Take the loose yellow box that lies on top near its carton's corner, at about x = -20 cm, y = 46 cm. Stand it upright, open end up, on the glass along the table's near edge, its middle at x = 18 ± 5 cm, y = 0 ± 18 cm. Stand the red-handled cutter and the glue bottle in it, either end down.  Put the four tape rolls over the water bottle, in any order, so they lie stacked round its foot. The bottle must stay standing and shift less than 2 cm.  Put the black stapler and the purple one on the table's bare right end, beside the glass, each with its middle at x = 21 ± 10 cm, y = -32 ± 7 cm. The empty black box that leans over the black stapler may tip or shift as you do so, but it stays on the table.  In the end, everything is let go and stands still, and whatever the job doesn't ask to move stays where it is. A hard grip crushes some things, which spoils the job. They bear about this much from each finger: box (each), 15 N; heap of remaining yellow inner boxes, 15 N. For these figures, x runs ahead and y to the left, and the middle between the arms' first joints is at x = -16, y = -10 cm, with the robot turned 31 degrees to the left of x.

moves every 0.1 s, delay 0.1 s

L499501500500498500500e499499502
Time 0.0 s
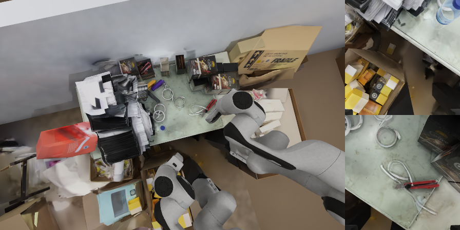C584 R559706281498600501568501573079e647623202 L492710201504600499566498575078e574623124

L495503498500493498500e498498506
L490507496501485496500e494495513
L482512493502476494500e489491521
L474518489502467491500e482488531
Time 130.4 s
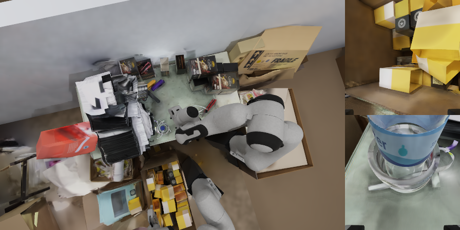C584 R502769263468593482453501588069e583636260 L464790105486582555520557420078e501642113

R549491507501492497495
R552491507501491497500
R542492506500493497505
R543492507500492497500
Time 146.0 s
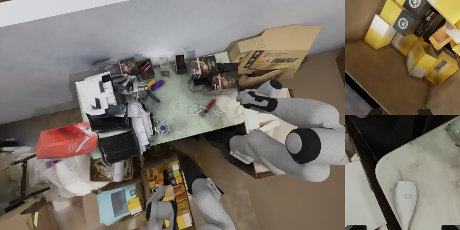C584 R629763294494597476404502529064e619618240 L469786143495587549435534432027e504636122

L510514492493545518500e494512484
L510514492493546518500e494512483
L508514493494547519500e494512483
L507514493495549520500e494513483
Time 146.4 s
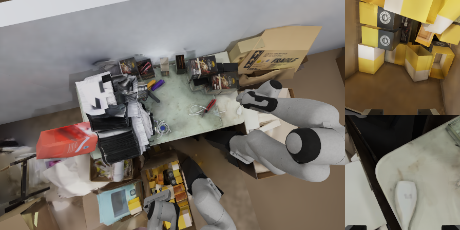C584 R629763294494597476404502529064e619618240 L473788140501589545407517467027e504637120

L505513494495550520500e495513482
L504512495496550521500e495513482
L503512496497551521500e496513482
L501511497497551521500e496513482
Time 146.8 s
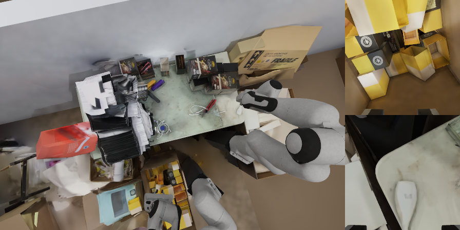C584 R629763294494597476404502529064e619618240 L475790139505591542401500511027e504638118

L500511498498551522500e496513482
L498510500498551522500e496513481
L497509502499551522500e496514481
L496509503499551522500e497514481
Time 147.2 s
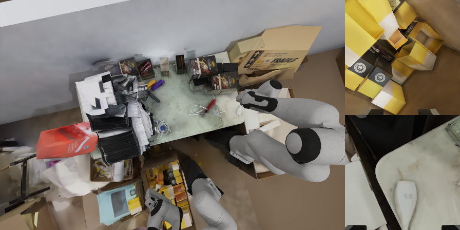C584 R629763294494597476404502529064e619618240 L477791138508593537425481564027e504639115

L495508504500549522500e497514481
L494507505500548522500e497514481
L493506506501547522500e498513482
L492505507501546522500e498513482
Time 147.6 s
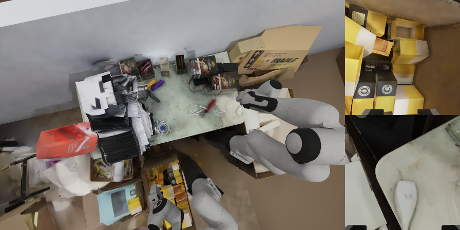C584 R629763294494597476404502529064e619618240 L477792139507594534470470590027e504640112

L491504508501545522500e498513482
L490503509501543522500e499513482
L490503510501540522500e499514482
L490502511501538521500e499514482
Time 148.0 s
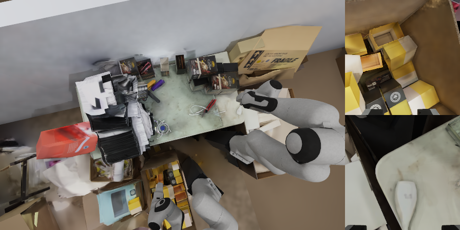C584 R629763294494597476404502529064e619618240 L476791141505594533518467593027e505641110

L490502511502536520500e499513483
L489501511502534519500e499513484
L489501510502531518500e499513484
L489500510501528518500e499512485
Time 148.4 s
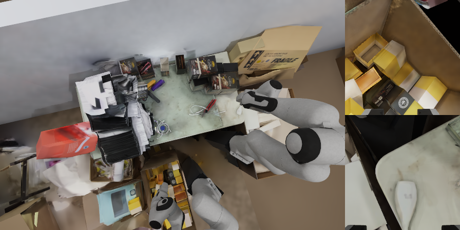C584 R629763294494597476404502529064e619618240 L476791143502594533554471579027e505642108

L489500510501525517500e499512485
L490500510502522515500e499512486
L490500509502518513500e499512486
L490501508502515512500e498512487
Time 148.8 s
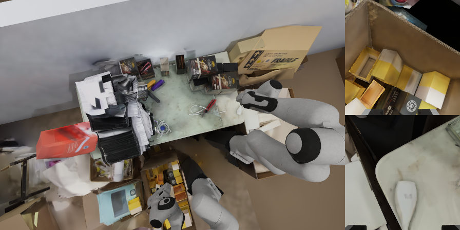C584 R629763294494597476404502529064e619618240 L475790145500594533574478563027e506643106

L490501507502511511500e498511488
L491501506502508509500e498511488
L491502504501504507500e498511489
L491502503501502506500
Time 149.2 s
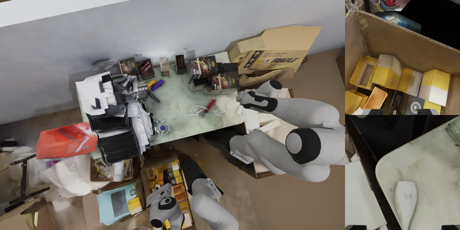C584 R629763294494597476404502529064e619618240 L475789146499594534581481556027e506643105

L491503503501501506500
L492503503501501505500
L494503503502500504500
L495502503
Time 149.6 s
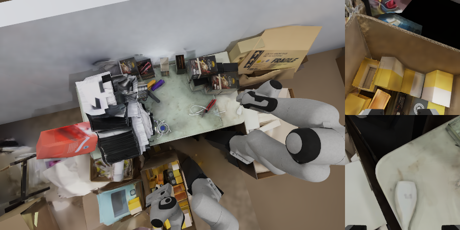C584 R629763294494597476404502529064e619618240 L474790146496594534582484555027e506644104

L496502501
L496501499
L497500499
L498500499
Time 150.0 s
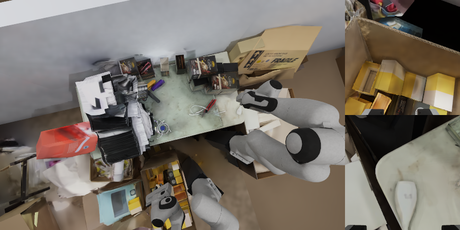C584 R629763294494597476404502529064e619618240 L473790147494593536582484555027e505646102

hold
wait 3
L501513500
L501526501
L501540501
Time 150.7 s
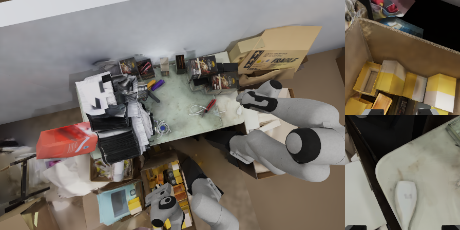C584 R629763294494597476404502529064e619618240 L473792146494593536582484555027e503649102

L500550502
L499549503
L498552503
L498554502
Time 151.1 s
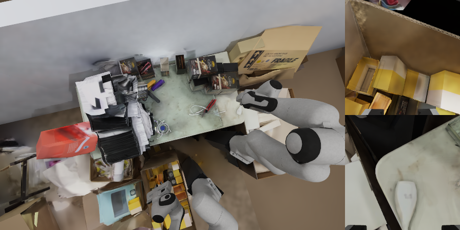C584 R629763294494597476404502529064e619618240 L473803147495593536582483555027e496660099

L498549501
L498549500
L497548500
L497545499
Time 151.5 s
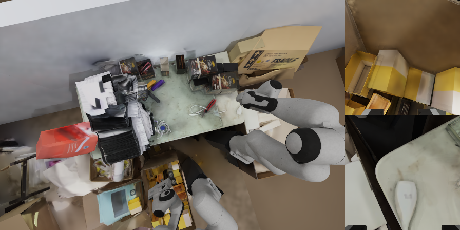C584 R629763294494597476404502529064e619618240 L473816148495593537582483555027e490673097

L497542499
L497530499
L497527499
L497524498
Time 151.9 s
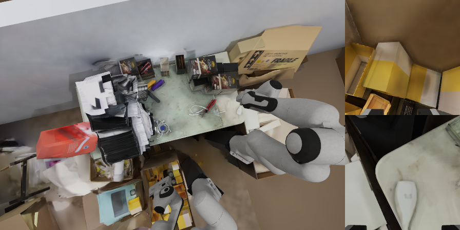C584 R629763294494597476404502529064e619618240 L474825148495593537581482556027e488683096

L497522497498501502500
L497517497498501502500
L497516498498502502500
L497514498498502501500
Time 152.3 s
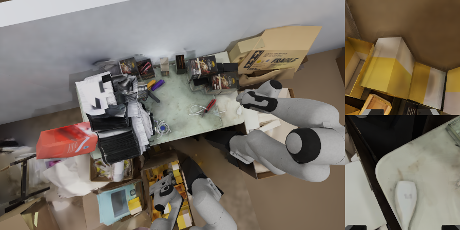C584 R629763294494597476404502529064e619618240 L473830148495593537581482556027e487689096

L497514497498502501500
L498513497
L498513497
L498513497
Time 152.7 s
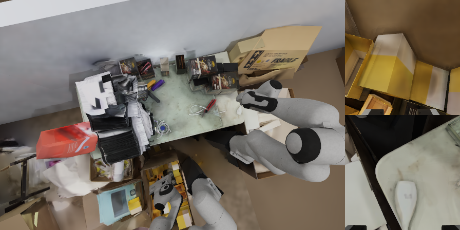C584 R629763294494597476404502529064e619618240 L473833148495593536581482556027e486691097

L498511497
L498508498
L498505498
L498503498498502502500
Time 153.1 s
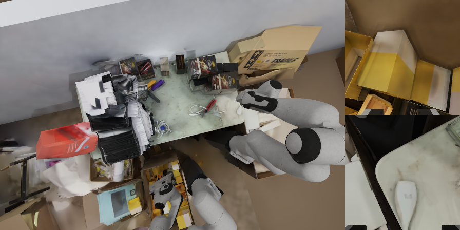C584 R629763294494597476404502529064e619618240 L473835148495593536581482556027e486694097

L498503497498502502500
L498502497498502502500
L499502497
L499501499
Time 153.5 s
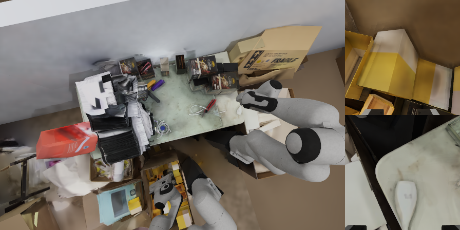C584 R629763294494597476404502529064e619618240 L473836148495593535582484555027e486694097

hold
hold
hold
hold
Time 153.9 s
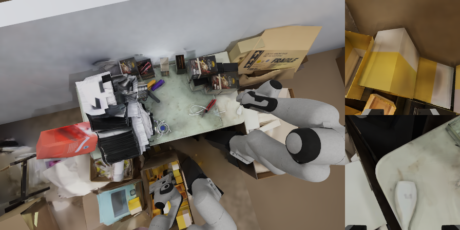C584 R629763294494597476404502529064e619618240 L473836148494594535583485554027e485694098

hold
L500503500
L500506500501501500500
L500507500
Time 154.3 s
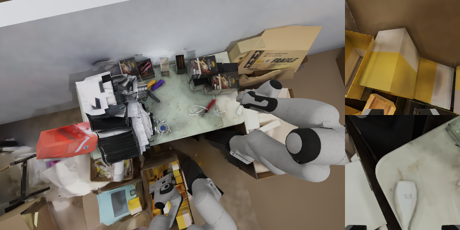C584 R629763294494597476404502529064e619618240 L473836148494594535582485554027e485695098

L500509501502502500500
L500510501502502500500
L500510501502503500500
L501510501503503499500
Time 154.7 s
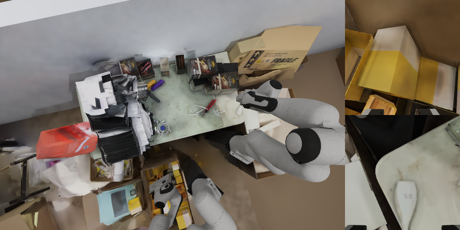C584 R629763294494597476404502529064e619618240 L473839148494593535583485553027e485697098

L501510501503503499500
L501509501503504499500
L501510500503504499500
L501510500503504499500
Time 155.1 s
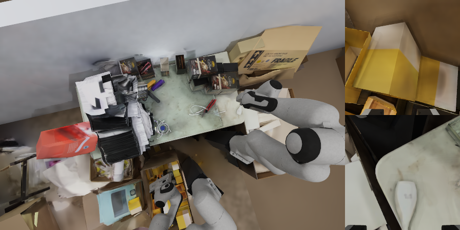C584 R629763294494597476404502529064e619618240 L473841148494593536584485552027e485699098

L501509500503504499500
L500509501503504500500
L500510502503504500500
L501509502503504499500
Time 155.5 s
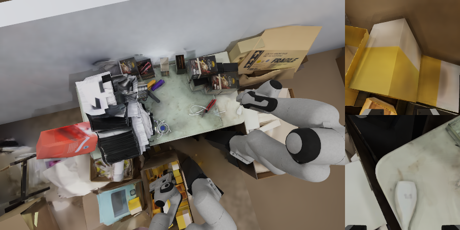C584 R629763294494597476404502529064e619618240 L472844149495593537585485551027e485702098

L501510502503503499500
L500510503502503499500
L500508502502503499500
L500509503502503499500
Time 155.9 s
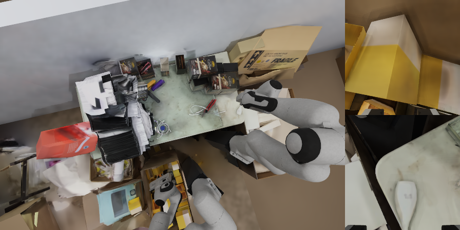C584 R629763294494597476404502529064e619618240 L473846149495593537585484551027e486704098

L500509504502503500500
L499509504502503500500
L499509504502503500500
L499509504502503499500
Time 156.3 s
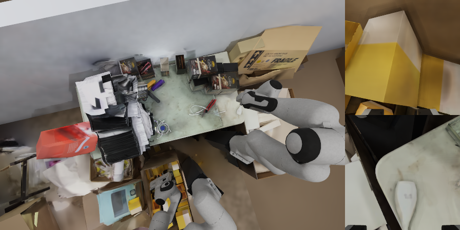C584 R629763294494597476404502529064e619618240 L473848150495592538585484551027e486707098

L498508504501503499500
L498508505501503499500
L498509505501503499500
L498508505501503499500
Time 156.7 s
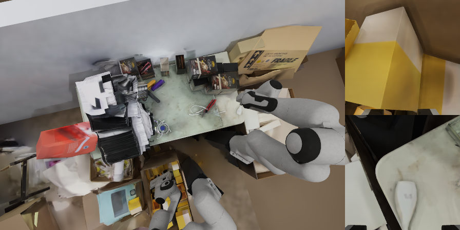C584 R629763294494597476404502529064e619618240 L472850151495592538585484550027e485709099

L498507505
L498505503
L499503502
L499502501
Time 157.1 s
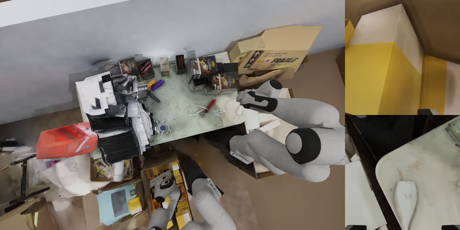C584 R629763294494597476404502529064e619618240 L472852152495592538585484550027e485711100

hold
hold
hold
L500500501502503499500
L501499501502503499500
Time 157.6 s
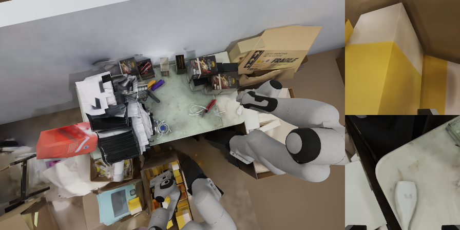C584 R629763294494597476404502529064e619618240 L472853152496592539586483549027e485711100

L502498501502503499495
L503497502502503500495
L504497502502504500500
L504496502502504500500
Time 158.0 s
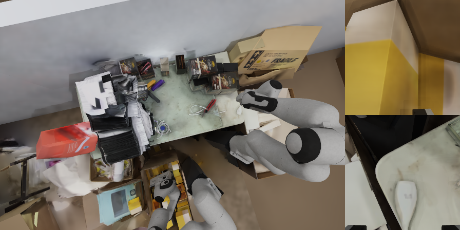C584 R629763294494597476404502529064e619618240 L473853153498592540587482545020e485711100

L505496502502504499496
L505495502502505499500
L505495502502505499500
L506494503502505499500
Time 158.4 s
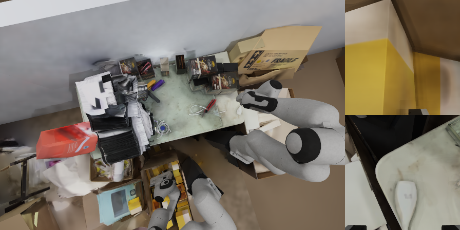C584 R629763294494597476404502529064e619618240 L474853153500591540589481542013e485711100

L506494503502505499500
L507494504503506499500
L507494504503506499500
L507494504503505499500
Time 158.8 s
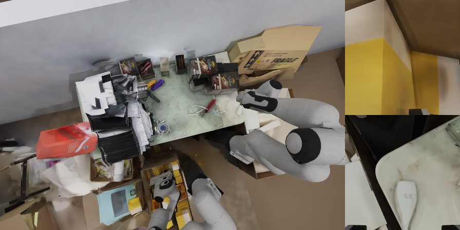C584 R629763294494597476404502529064e619618240 L475853153502591541590480538013e485710100

L506494504502504499500
L505494504502503500500
L505494504502502500500
L505494504
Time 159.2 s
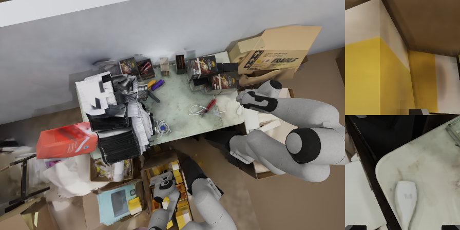C584 R629763294494597476404502529064e619618240 L475853153503591541591480537013e485710099

L505494504
L504494504
L502495504
L500496503
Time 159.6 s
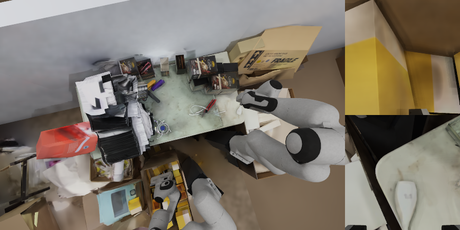C584 R629763294494597476404502529064e619618240 L477852154504590543591479535013e486710099

L498498502
L497498501
L496499501
L496499501
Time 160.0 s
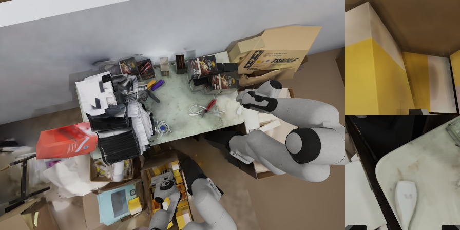C584 R629763294494597476404502529064e619618240 L477852154504590543591479535013e486709098

L496499502500497500500
L495499503500493499500
L495499504501490498500
L494499504501488498500
L493499504501487498500
L492500504500486499500
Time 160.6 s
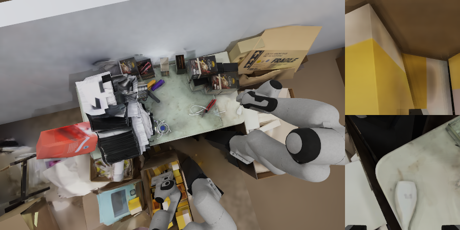C584 R629763294494597476404502529064e619618240 L478851155504589544589476540013e486709097

L492501504500487499500
L492503503499488500500
L492504502499490500500
L492504502499491501500
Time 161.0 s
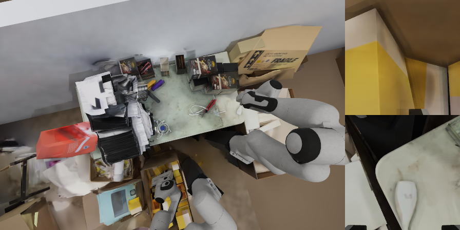C584 R629763294494597476404502529064e619618240 L478850156504589546585473545013e487709096

L492505502499493502500
L493505501499493502500
L493505501498494502500
L494505501499495501500
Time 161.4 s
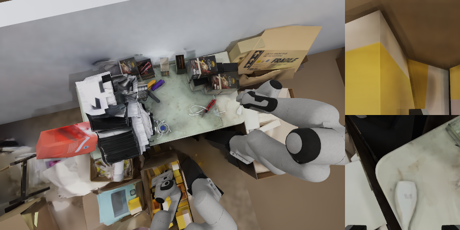C584 R629763294494597476404502529064e619618240 L477850156501589545584474548013e488710096

L496505501499497501500
L496504501
L497503501
L498502501
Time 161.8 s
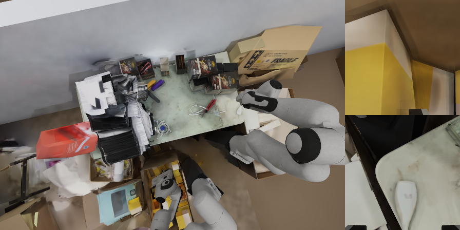C584 R629763294494597476404502529064e619618240 L476851156499590544582475551013e488711096

L498500502
L499499502
L499499502
L500499502
L500498502500501500492
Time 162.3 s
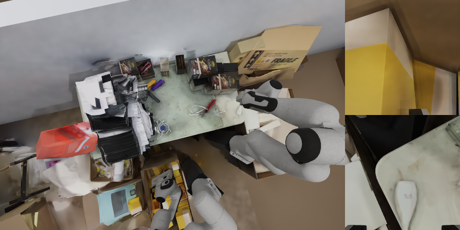C584 R629763294494597476404502529064e619618240 L476851156499590544582475551013e488712096

L500498502500501500492
L500497503
L500497503
L500497503
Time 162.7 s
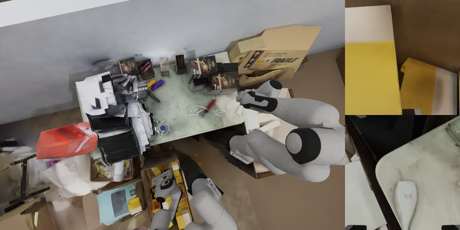C584 R629763294494597476404502529064e619618240 L476852155499590544582475552002e488712096

L500497503
L500497503
L500497503
L500497503
L500497503
L500497503
L500497502
L500497502
L500497502
L500497502
L500497502
L500497502
L500496501
L501496500
L501494500
L502493499
L502490498
L503488497
L503485497
L503482496
L503482496
L503481495
L503481495
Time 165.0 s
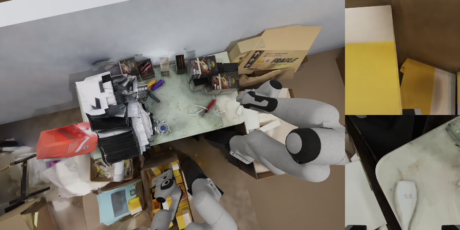C584 R629763294494597476404502529064e619618240 L476850155499590544582475552002e488711096

L503483495
L503485495
L503487496
L503488496
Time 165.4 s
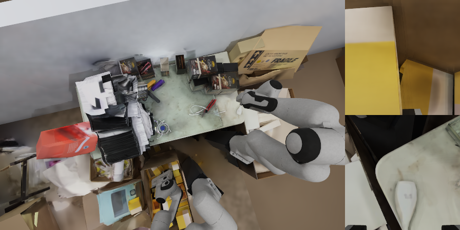C584 R629763294494597476404502529064e619618240 L476849155499590545582475552002e488709095

L502489496
L502492496
L502496497
L502499497
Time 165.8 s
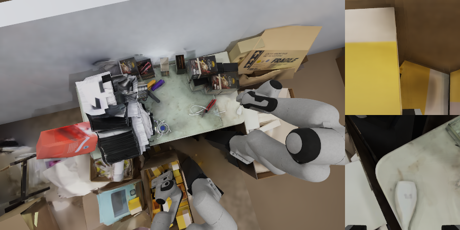C584 R629763294494597476404502529064e619618240 L476845155499590544583476551002e488706095

L502502498
L501504498
L501504498
L501504498
L501504498
L501504498
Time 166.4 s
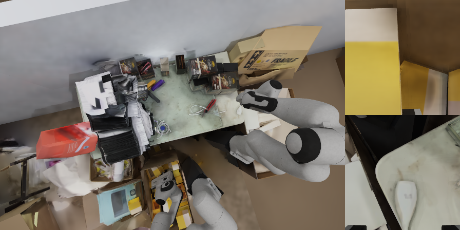C584 R629763294494597476404502529064e619618240 L476845155499590544583476551002e488705095

L501504499
L500504499
L499503500
L499503500
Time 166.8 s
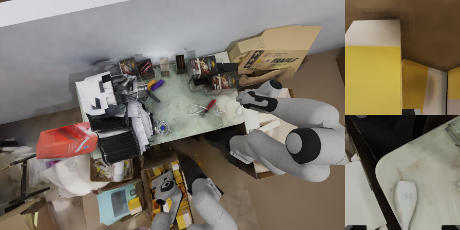C584 R629763294494597476404502529064e619618240 L477845154500590544583475551002e488705095

L499502501
L500502501
hold
hold
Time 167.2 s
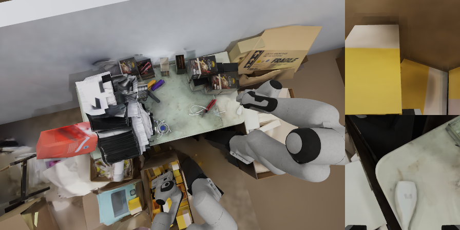C584 R629763294494597476404502529064e619618240 L477846154500590544583475551002e488706095

hold
L499502502
L498502503
L497503505
L496503506
L495504507
L495504509
L494504509
L494504508
L500500500
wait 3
L500496499
L500493499
L501489498
L501485497
L501482496
L502478496499500499500
L502473495497501498500
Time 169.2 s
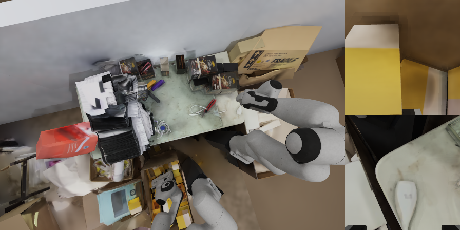C584 R629763294494597476404502529064e619618240 L477845154500589545583475551002e488705094

L503469495496501497500
L503466495495501496500
L504465495494501495500
L505464495493502495500
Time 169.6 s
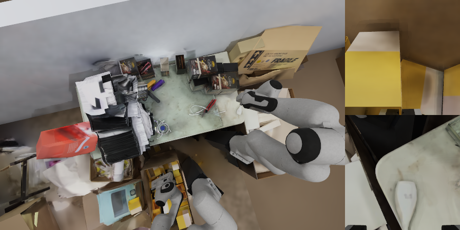C584 R629763294494597476404502529064e619618240 L477840153501590543583475550002e487699096

L506464494492502495500
L506470495494501495500
L506477495495501496500
L506483495496500497500
